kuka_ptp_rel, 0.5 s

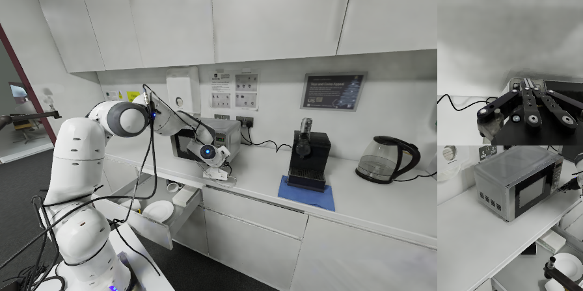R joints 11 24 -6 -114 100 160 -114, 710 65 35, 65 36 -67, -48 88 0, 0. Camera 43 -552 594, 66 63 -41, 68 -74 -4

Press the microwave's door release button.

PTP_REL {A1 0.31, A2 1.93, A3 0.08, A4 3.04, A5 -2.62, A6 0.37, A7 3.23}
GRIP(0.2)
